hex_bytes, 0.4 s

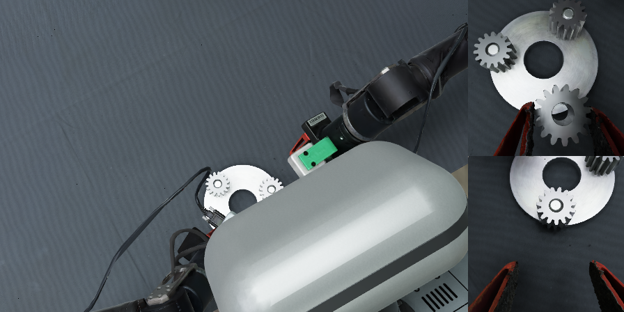R 125 965 136, -46 83 -32, -57 0 82, 55. L -8 962 12, 32 83 46, 81 0 -58, 42. Camera 1031, 0 99 16, 100 0 0

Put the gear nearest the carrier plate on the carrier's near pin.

7757F17918008008006807F380983F800800800B19
